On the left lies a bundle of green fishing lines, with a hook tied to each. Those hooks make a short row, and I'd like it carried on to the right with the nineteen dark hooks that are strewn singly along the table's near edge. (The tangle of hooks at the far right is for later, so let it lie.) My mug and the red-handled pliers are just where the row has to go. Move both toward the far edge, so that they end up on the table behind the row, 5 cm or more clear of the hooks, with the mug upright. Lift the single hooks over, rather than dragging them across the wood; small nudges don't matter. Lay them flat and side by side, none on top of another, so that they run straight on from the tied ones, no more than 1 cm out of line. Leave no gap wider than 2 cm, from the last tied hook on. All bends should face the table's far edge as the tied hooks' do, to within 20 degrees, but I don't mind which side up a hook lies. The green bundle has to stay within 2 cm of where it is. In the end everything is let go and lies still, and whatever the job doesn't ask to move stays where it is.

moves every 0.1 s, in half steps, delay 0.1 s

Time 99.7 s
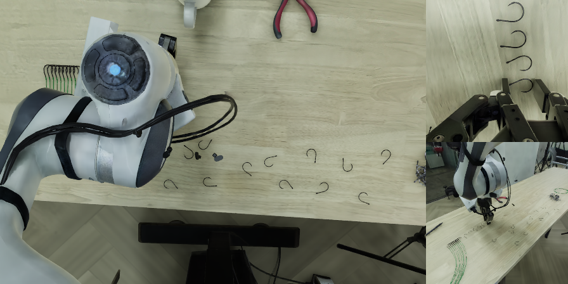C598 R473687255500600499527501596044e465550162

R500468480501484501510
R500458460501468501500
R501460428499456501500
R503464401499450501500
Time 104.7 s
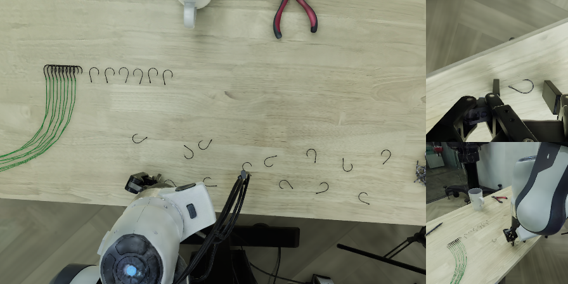C598 R474688203500600499411501545054e478525151

hold
hold
R501500499500500500460
R500500500500500500460
R500500500500500500460
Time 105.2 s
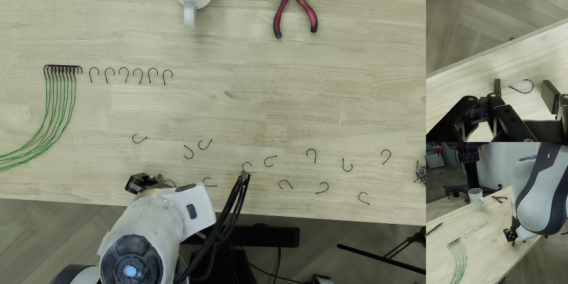C598 R474688203500600499411501545042e478525151

R500500500500500500460
R500500500500500500468
R500502500500500500472
R500502500500500500472
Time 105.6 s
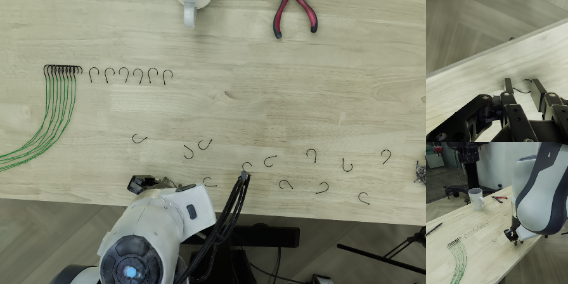C598 R474688203500600499411501545028e478524151

R500486503500500500472
R501472504
R504460530499516499490
R509454554499530499490
R507462552497530500490
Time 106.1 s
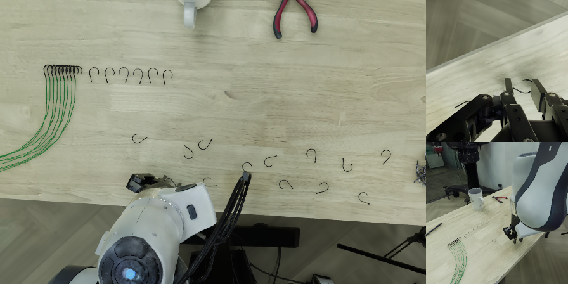C598 R474684205501600500413500550028e478523149

R504476569497532500490
R507490581497534500490
R509498593497536500490
R509506602497538500490
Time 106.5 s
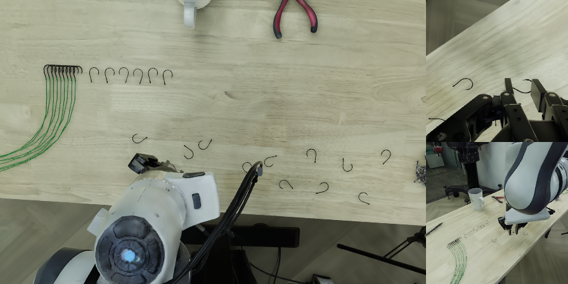C598 R476679215500600501422500563028e478522149

R509516607496538499490
R510522609496538499490
R507526612496538499490
R509526613496540499490
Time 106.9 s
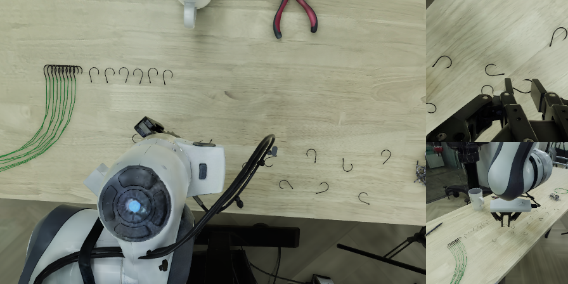C598 R478678229500600500435500576028e477526152

R507526606496538499490
R506528605496540499490
R504528598497540500490
R503528585497536500490
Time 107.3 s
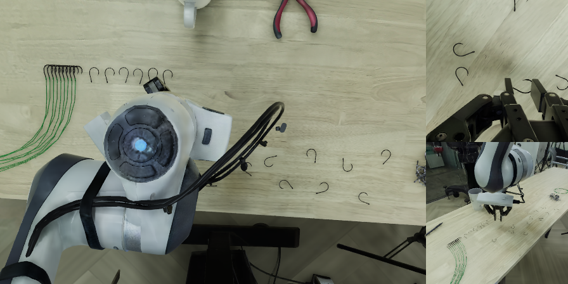C598 R480678243499600500451500587028e476533157

R502532572496536499490
R501534561496534499490
R500534554496532499490
R499532544499526499490
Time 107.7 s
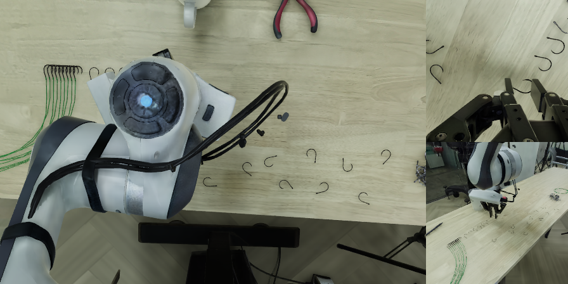C598 R481680251499600500467500594028e475539160

R497534531499528499490
R496536521497530500490
R494536514496532499490
R494532511496526499490
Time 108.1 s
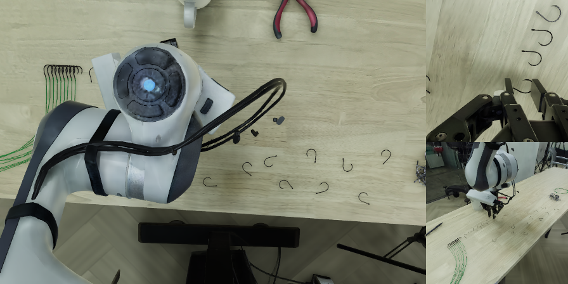C598 R481683254499600500480500598028e474543162

R494528511496516499490
R494526511497510500490
R496522510497506500490
R497522508
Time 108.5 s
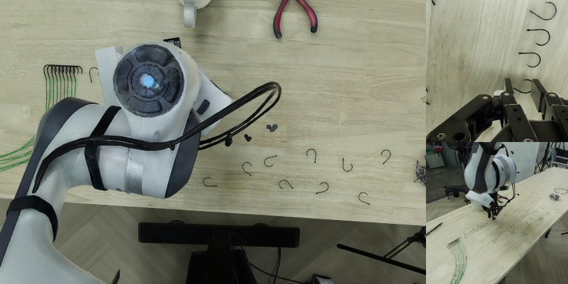C598 R481685254499600500486500599028e473545163

R497520508
R497520508
R497518508
R496518510
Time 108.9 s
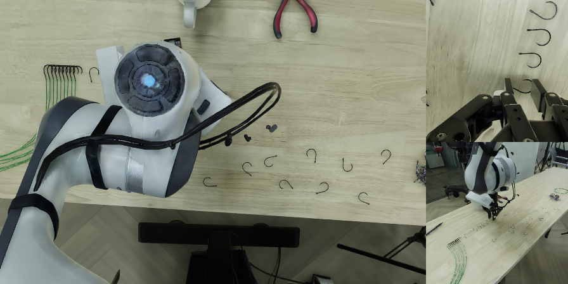C598 R481685254499600500487500599028e472546163

R496518510
R496518510
R499516507
R499512504
R499506504
